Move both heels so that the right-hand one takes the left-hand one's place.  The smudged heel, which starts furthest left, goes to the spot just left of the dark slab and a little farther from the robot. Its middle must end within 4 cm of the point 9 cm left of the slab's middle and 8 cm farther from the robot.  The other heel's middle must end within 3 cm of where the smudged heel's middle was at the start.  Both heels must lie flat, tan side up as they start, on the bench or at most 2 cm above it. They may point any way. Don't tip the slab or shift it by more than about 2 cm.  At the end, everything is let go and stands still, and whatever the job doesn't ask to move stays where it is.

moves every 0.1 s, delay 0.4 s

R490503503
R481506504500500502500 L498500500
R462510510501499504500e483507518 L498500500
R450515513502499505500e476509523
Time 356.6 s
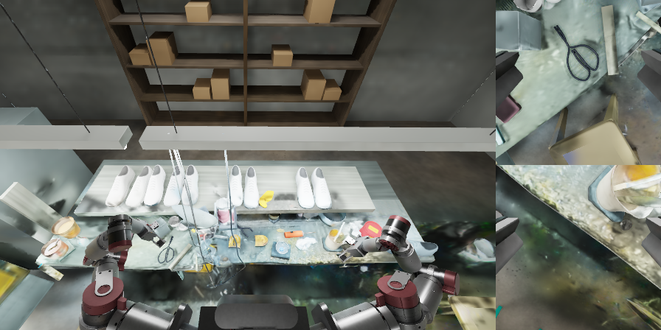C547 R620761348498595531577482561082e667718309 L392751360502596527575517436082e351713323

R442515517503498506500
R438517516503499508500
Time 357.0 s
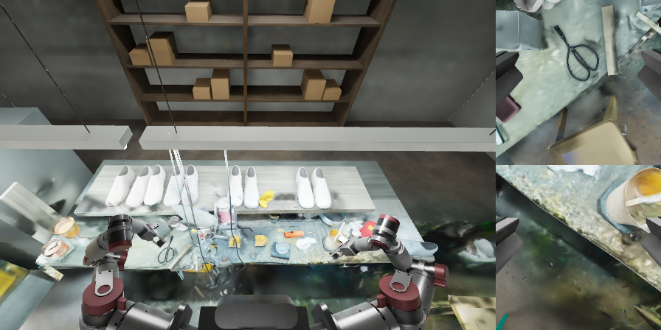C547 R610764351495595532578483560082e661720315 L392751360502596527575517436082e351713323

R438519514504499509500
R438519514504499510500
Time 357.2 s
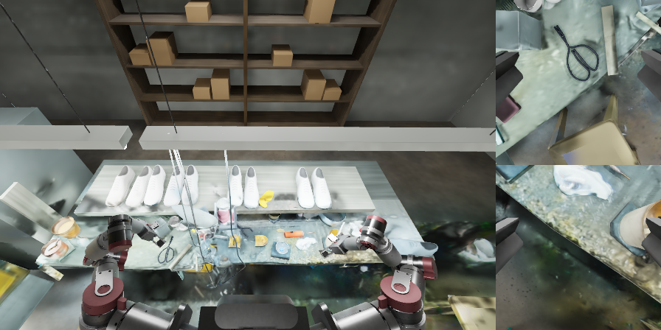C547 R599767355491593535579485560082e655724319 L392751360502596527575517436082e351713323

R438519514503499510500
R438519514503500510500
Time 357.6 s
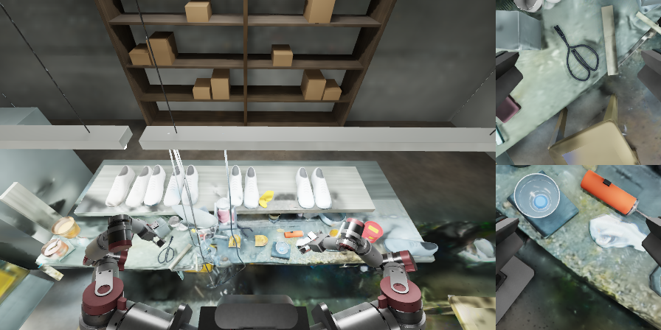C547 R573773363478588542580492559082e643732321 L392751360502596527575517436082e351713323

R438520513503499509500
R439520513503500509500
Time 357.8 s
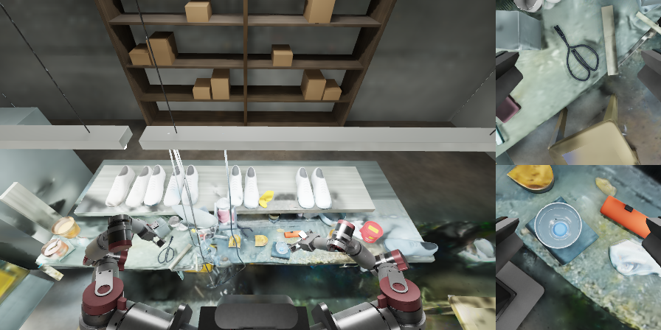C547 R561777367472585544581496559082e638736320 L392751360502596527575517436082e351713323

R439521512503500508500
R439521512502499507500
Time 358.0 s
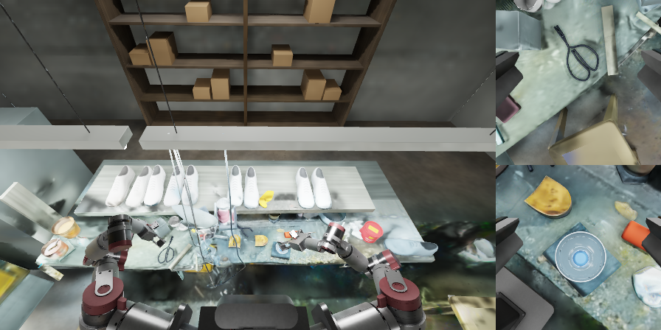C547 R548780371466581548581499559082e633739319 L392751360502596527575517436082e351713323

R439523512502499506500
R439523513502499505500
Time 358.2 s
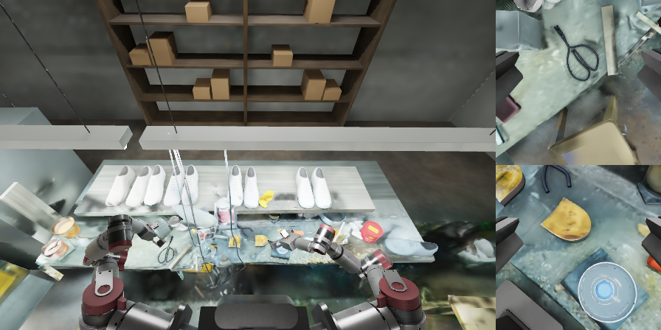C547 R536783375461577550581503559082e627742318 L392751360502596527575517436082e351713323

R439526512
R441528512
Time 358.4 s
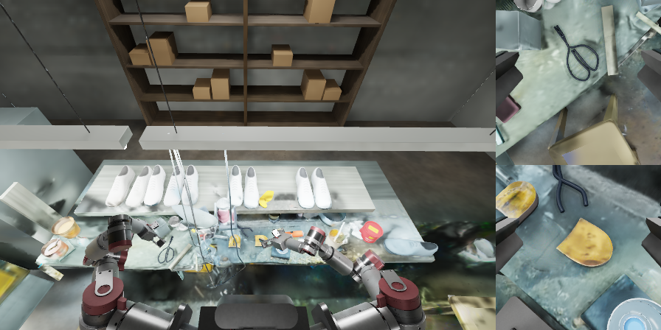C547 R524788378457574552581506559082e620744316 L392751360502596527575517436082e351713323

R447530510
R451531507
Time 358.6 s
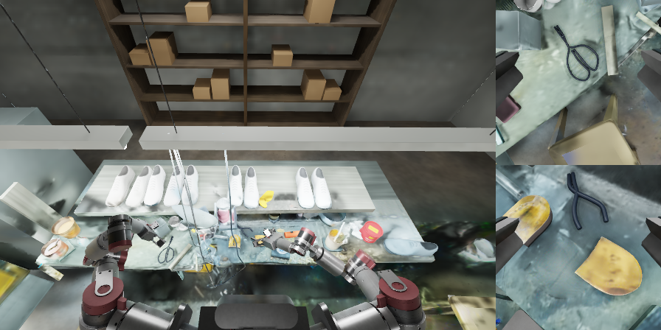C547 R512792382454571553580508559082e612745316 L392751360502596527575517436082e351713323

R465524504
R476515500
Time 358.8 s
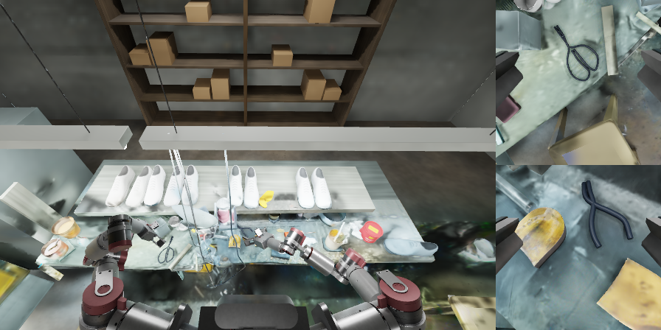C547 R500798385453570553580509559082e602745316 L392751360502596527575517436082e351713323

R489508499
R496503497
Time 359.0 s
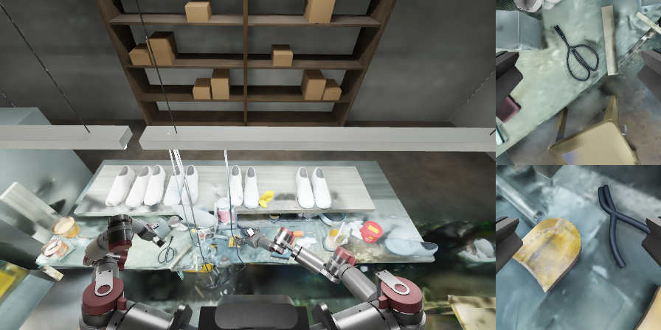C547 R490804388452570553580509559082e592742316 L392751360502596527575517436082e351713323

R500502498
R501503498
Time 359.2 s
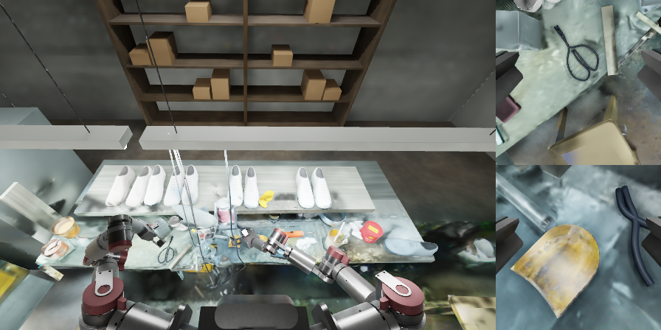C547 R484809389452570553580509559082e585740316 L392751360502596527575517436082e351713323

R501503498
R501503498
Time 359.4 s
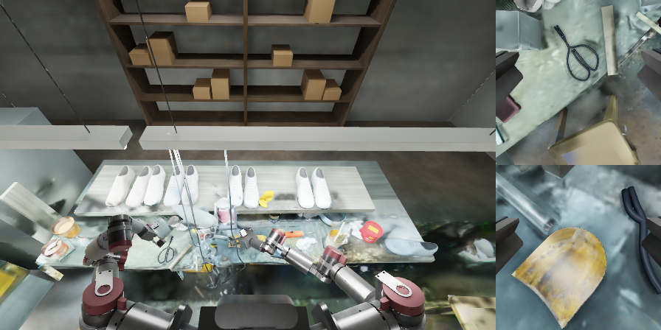C547 R482809390452570553580510559082e583739315 L392751360502596527575517436082e351713323

R500502499
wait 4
R496509501501500501500
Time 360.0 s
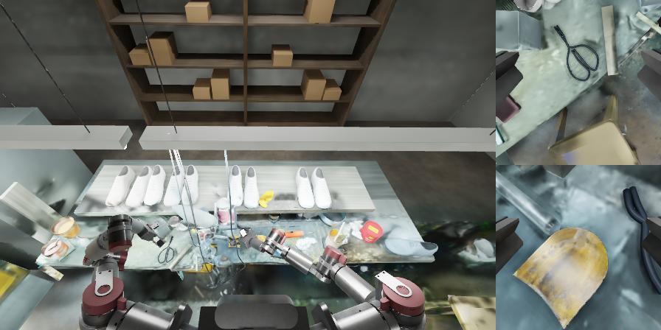C547 R482809389452570553580510560082e583739315 L392751360502596527575517436082e351713323

R492517502502500502500
R487517502502500502500
R483514502502500502500
R487511501
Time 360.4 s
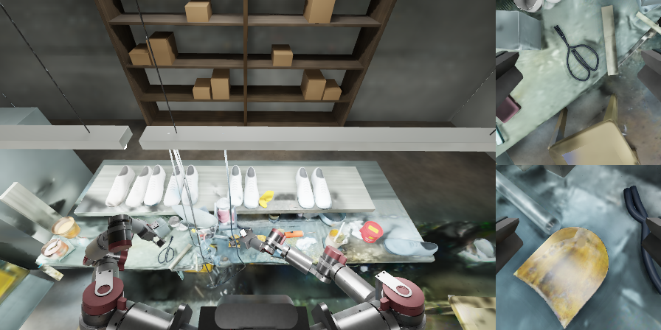C547 R482810390452570553580510560082e582739315 L392751360502596527575517436082e351713323

R493510499
R497509500
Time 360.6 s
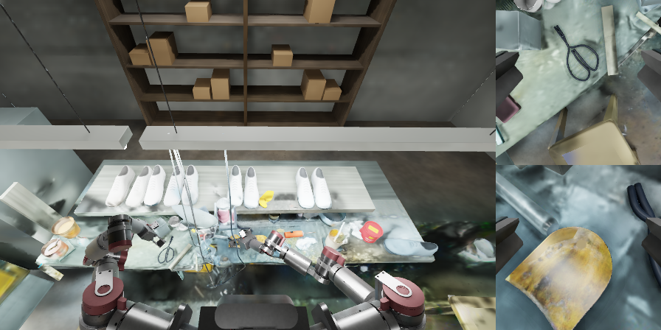C547 R480814390451568554580510560082e579739314 L392751360502596527575517436082e351713323

R498507500
R499503500
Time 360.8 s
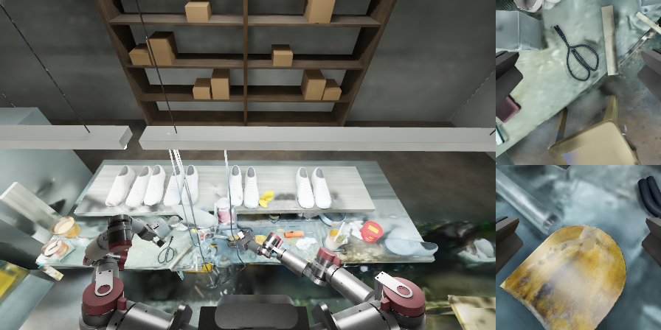C547 R477817391450567555580510560082e575737312 L392751360502596527575517436082e351713323

R499500499
hold
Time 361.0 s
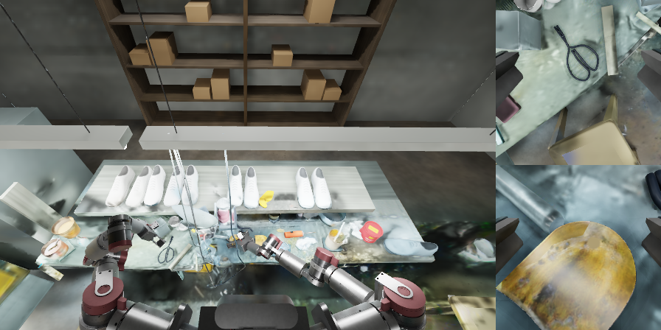C547 R477820391450567555579510560082e573736311 L392751360502596527575517436082e351713323

hold
hold
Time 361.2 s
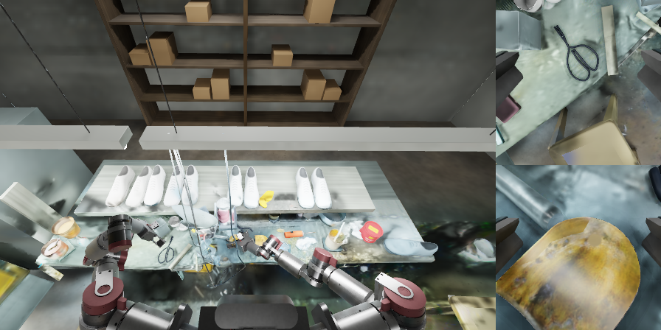C547 R476821391450567555579510560082e571736311 L392751360502596527575517436082e351713323

hold
R500500500500500500480
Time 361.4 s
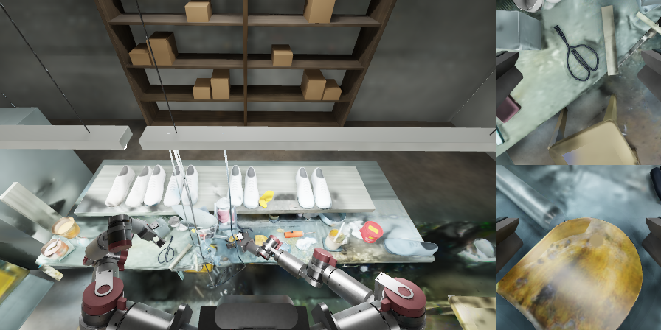C547 R476821391450567555579510560082e571736311 L392751360502596527575517436082e351713323

R501500501500500500480
R500500500500500500485
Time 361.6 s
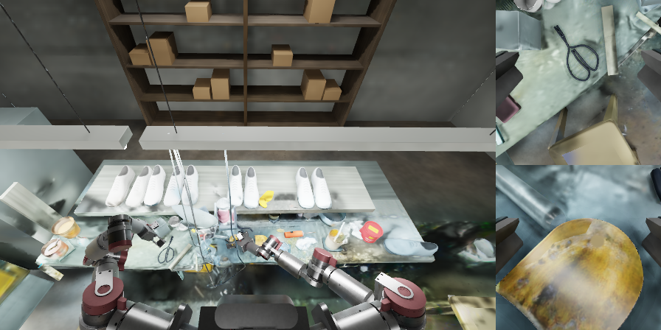C547 R476821391450567555579510560082e571736311 L392751360502596527575517436082e351713323

hold
hold
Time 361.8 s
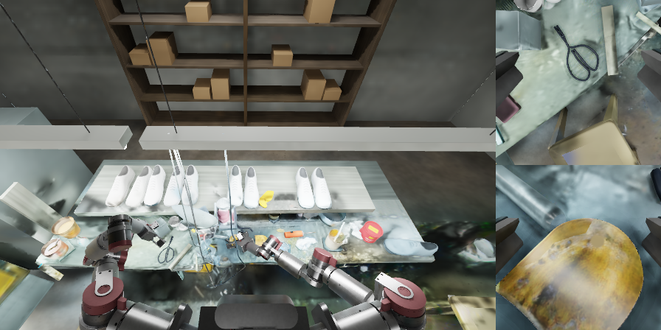C547 R476821391450567555579510560080e571736311 L392751360502596527575517436082e351713323

hold
hold
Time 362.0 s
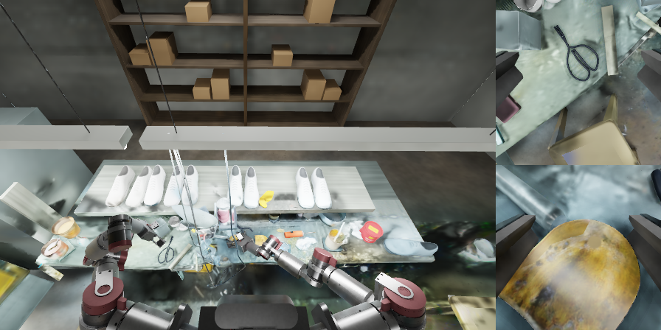C547 R476820391450567555579510560064e571736311 L392751360502596527575517436082e351713323

R508500495500495500500
R516500489500490500500
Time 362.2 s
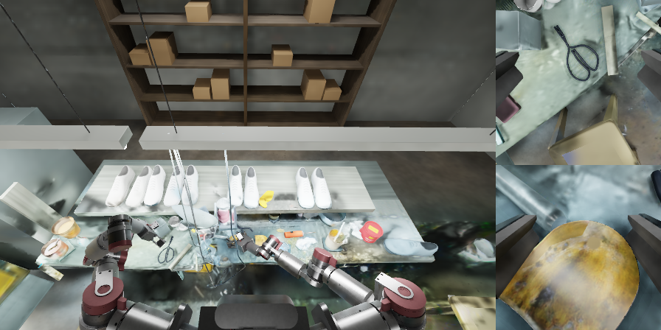C547 R476820391450567555579510560064e571736311 L392751360502596527575517436082e351713323

R528504486499483500500
R531505482499476500500
R532505481498477500500
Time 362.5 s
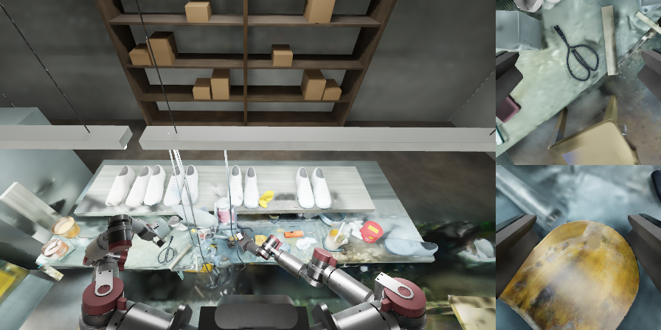C547 R475820390448566554578510562063e573737311 L392751360502596527575517436082e351713323

R529504480498477500500e534507502
R527503478498487500500e529512490
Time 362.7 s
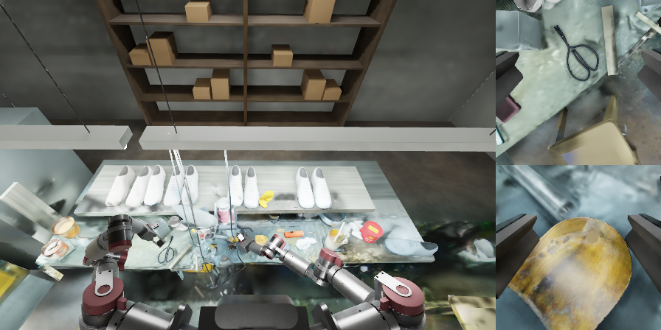C547 R477819386442566549570509570063e582740313 L392751360502596527575517436082e351713323

R524503473497497501500
R521505478
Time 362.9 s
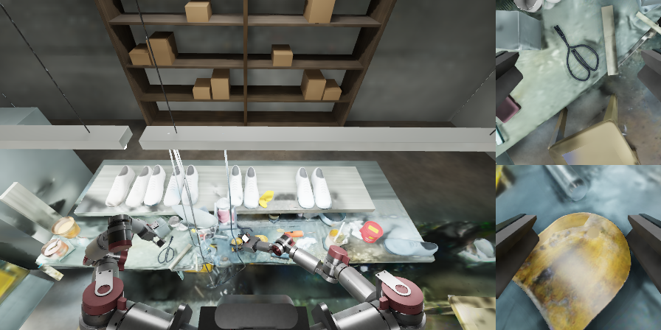C547 R482819382434565537556509582064e593742317 L392751360502596527575517436082e351713323

R516504481
R509503489
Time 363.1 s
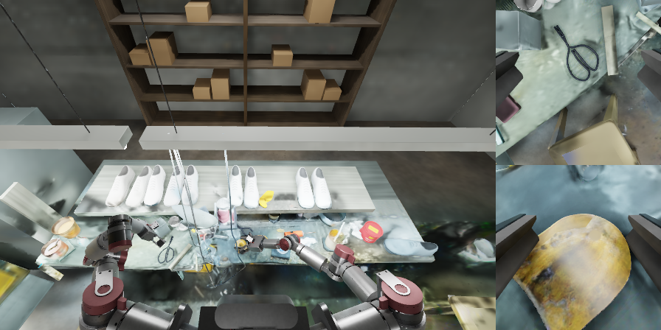C547 R487819378430566527544509589064e600744317 L392751360502596527575517436082e351713323

R505503496e502504494
R502502499e499503495
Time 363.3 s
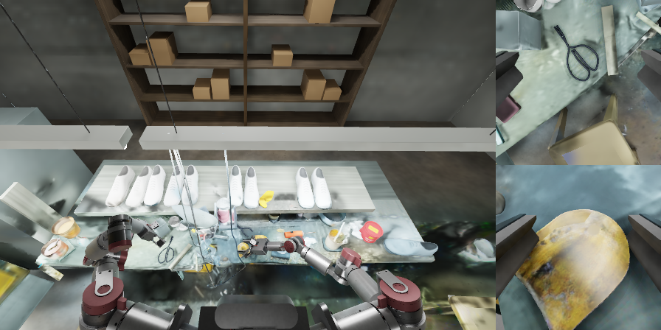C547 R491819373429566525542511590064e606746315 L392751360502596527575517436082e351713323

R501503499
R501502499
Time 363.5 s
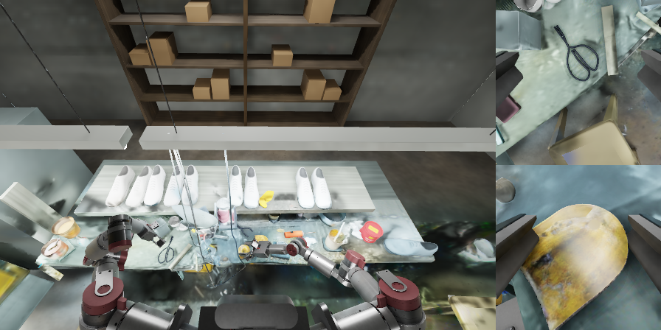C547 R493819370429566526543511590064e609747313 L392751360502596527575517436082e351713323

R501502499
R501502499
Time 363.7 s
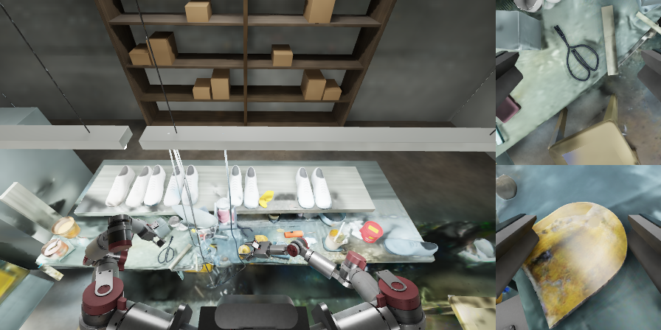C547 R494819369429566526542511590064e610748312 L392751360502596527575517436082e351713323

R501502499
R502492500500499499518
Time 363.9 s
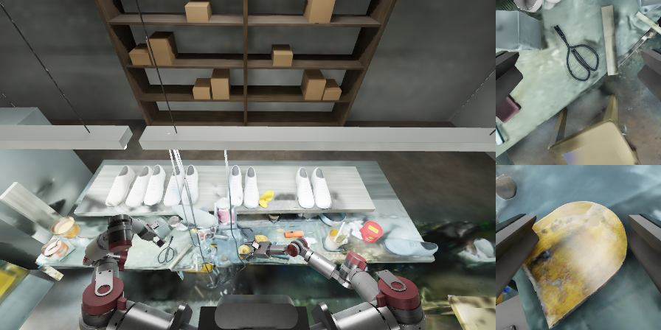C547 R494819369429566526543511590064e609748312 L392751360502596527575517436082e351713323

R502482500500499499518
R505471504502499498514
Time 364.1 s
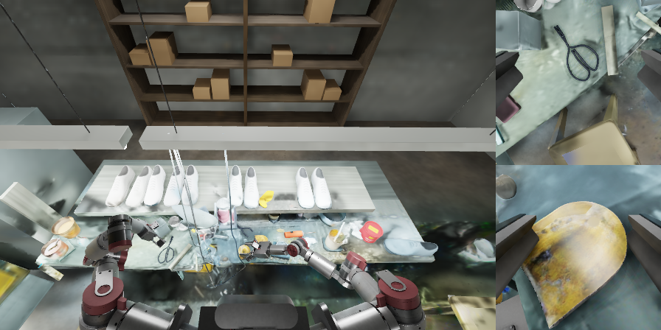C547 R494819369429566526543511590064e609748312 L392751360502596527575517436082e351713323

R507463507503498496500
R525471515504494491500
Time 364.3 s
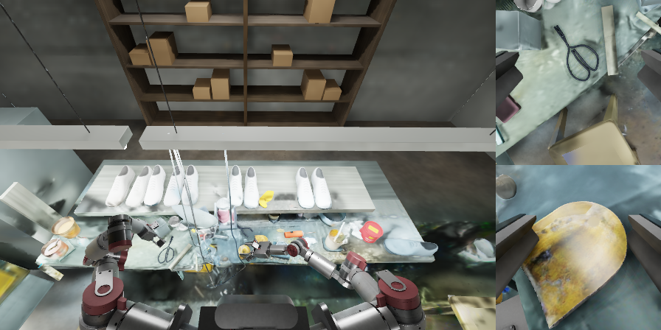C547 R494819369429566525542511590066e610748312 L392751360502596527575517436082e351713323

R541481523506492486500
R552492530506492484500
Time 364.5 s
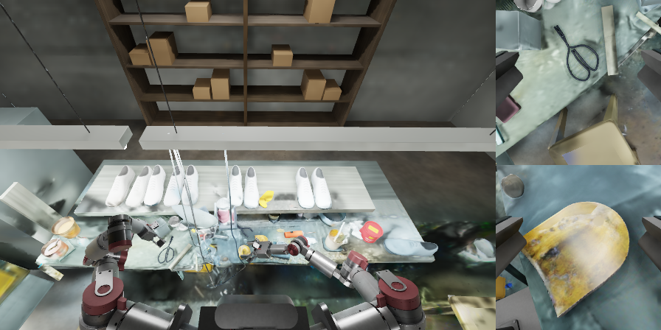C547 R495815368430567524542511590080e611747314 L392751360502596527575517436082e351713323

R555498532506491484500
R545509526503495490500e511494505
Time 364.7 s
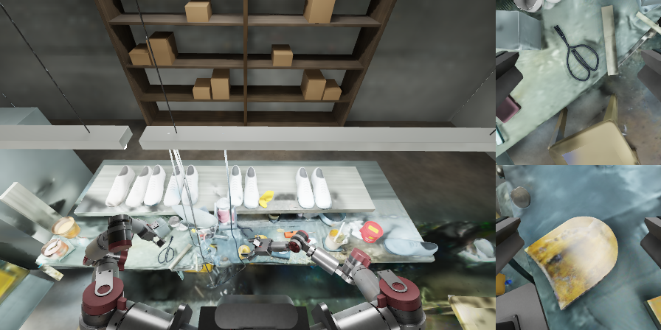C547 R497808369432570524539507592081e614745317 L392751360502596527575517436082e351713323

R532517519501499497500e508504494
R516522506
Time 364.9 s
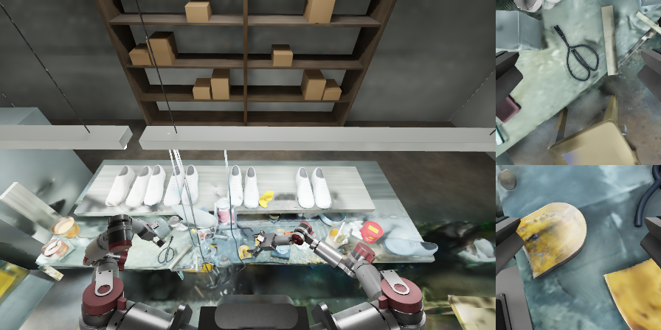C547 R506806374439576523534500594081e617740322 L392751360502596527575517436082e351713323

R506521501
R500512499
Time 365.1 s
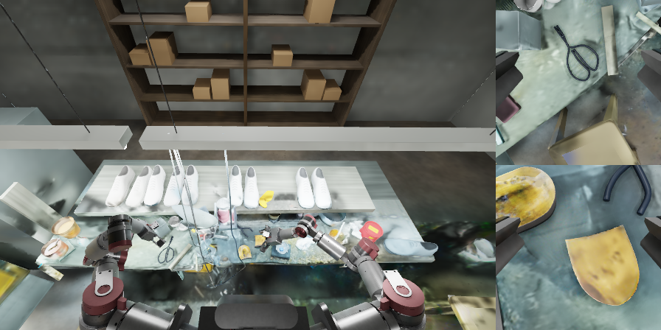C547 R517806380445581522528492596081e619737326 L392751360502596527575517436082e351713323

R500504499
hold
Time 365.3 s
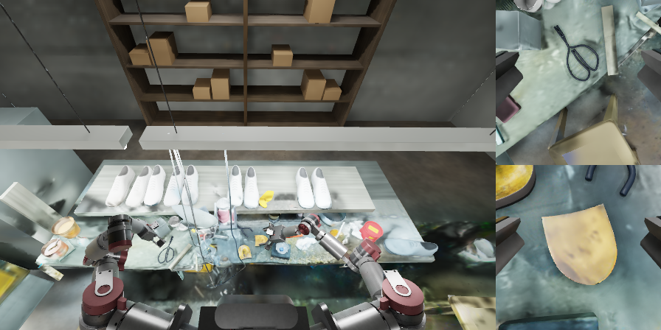C547 R522809383446581522527491596081e621738325 L392751360502596527575517436082e351713323

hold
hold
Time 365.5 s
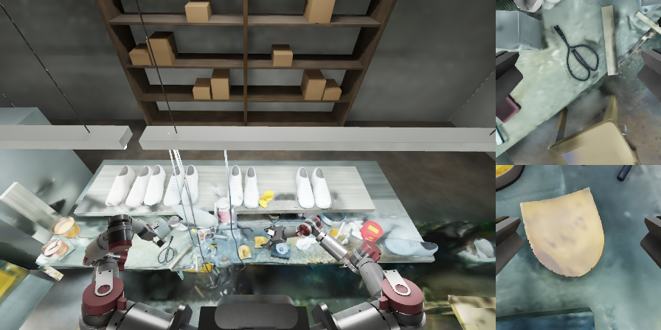C547 R524813384447582523528492596081e621739324 L392751360502596527575517436082e351713323

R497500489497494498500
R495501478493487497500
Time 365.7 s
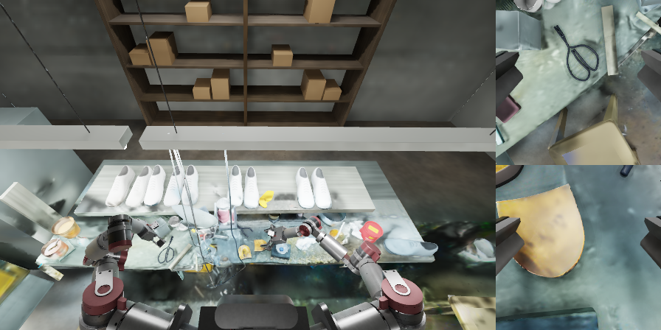C547 R524814383447582522528492596081e621739323 L392751360502596527575517436082e351713323

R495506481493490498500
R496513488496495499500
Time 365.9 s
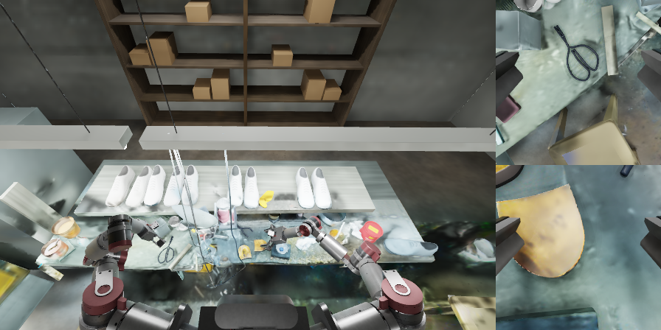C547 R524814383447582522528492596081e621739324 L392751360502596527575517436082e351713323

R498516494498497499500
R498516497
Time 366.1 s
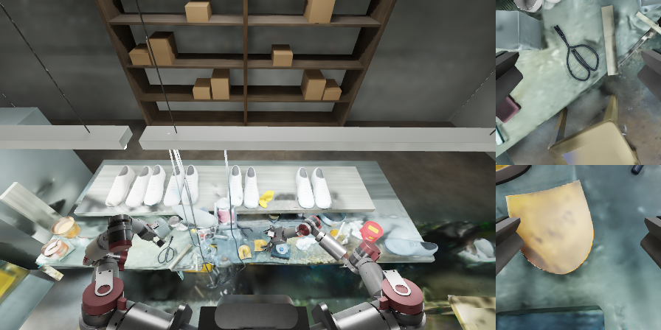C547 R523815380447583516521494598081e619738325 L392751360502596527575517436082e351713323

R499512499e492507492
R499509499e494507492
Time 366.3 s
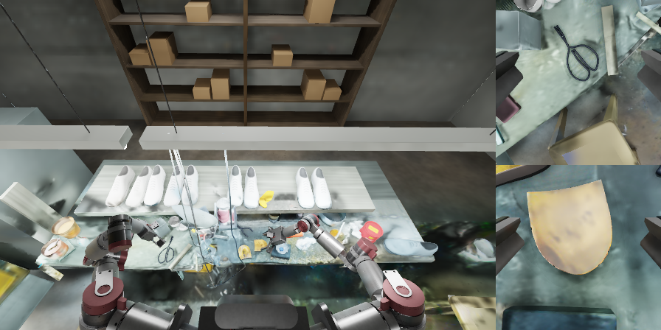C547 R522816377447584510515498599081e617737326 L392751360502596527575517436082e351713323

R499505498
hold
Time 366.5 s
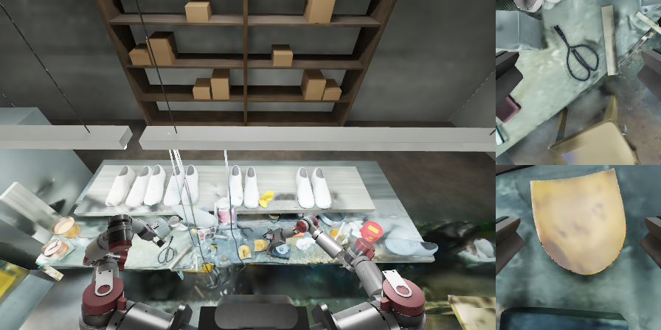C547 R522819376448585508513499599081e615738326 L392751360502596527575517436082e351713323

hold
hold
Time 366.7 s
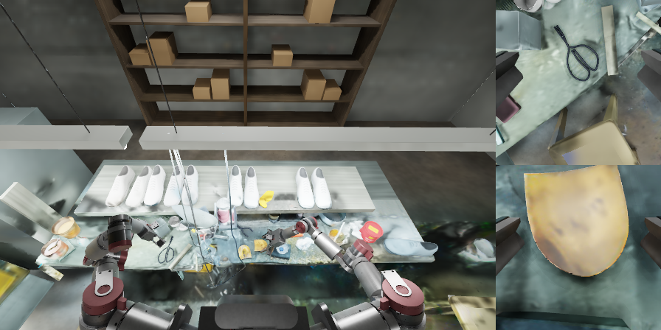C547 R522822376448585508513499599081e613739325 L392751360502596527575517436082e351713323

R500501500500500500475
R500501500500500500475
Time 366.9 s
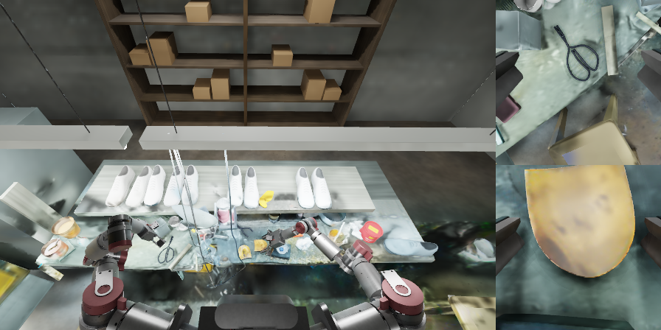C547 R522823376448585507513499599081e613739324 L392751360502596527575517436082e351713323

R500500500500500500481
R500500500500500500487
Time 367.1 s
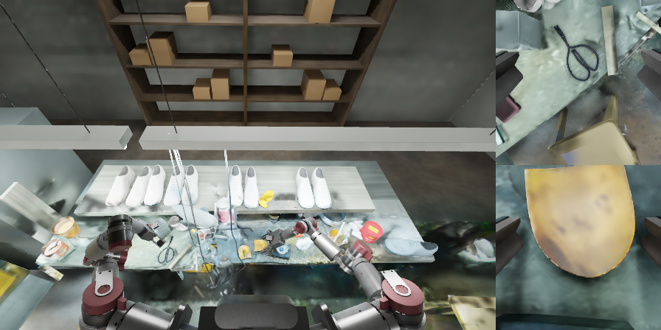C547 R522823376448585507513499599081e613739324 L392751360502596527575517436082e351713323

R500500500500500500487
R501500500500501500487
